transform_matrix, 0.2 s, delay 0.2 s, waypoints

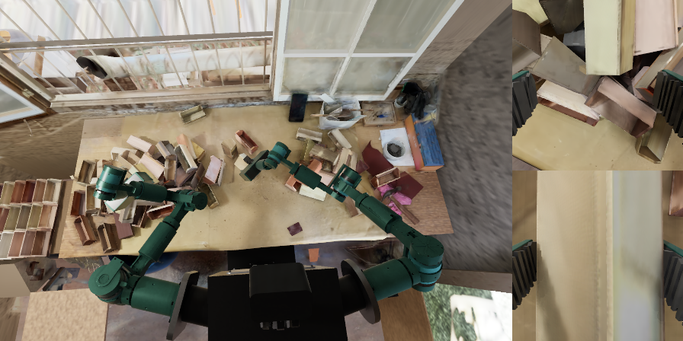R 488 49 40, 30 30 -91, 70 -72 0, 73. L 359 476 212, 31 2 -95, 64 -74 19, 80. Camera 66 38 1250, 31 -2 -95, -6 -100 0
right matrix: 0.650 0.698 0.300 0.488 0.632 -0.716 0.296 0.049 0.422 -0.003 -0.907 0.040; gripper: 0.073
left matrix: 0.704 0.641 0.306 0.359 0.669 -0.743 0.017 0.476 0.238 0.192 -0.952 0.212; gripper: 0.080

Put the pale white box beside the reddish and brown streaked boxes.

right matrix: 0.646 0.703 0.297 0.498 0.636 -0.711 0.301 0.052 0.423 -0.006 -0.906 0.024; gripper: 0.032
left matrix: 0.704 0.641 0.306 0.359 0.669 -0.743 0.018 0.477 0.238 0.192 -0.952 0.212
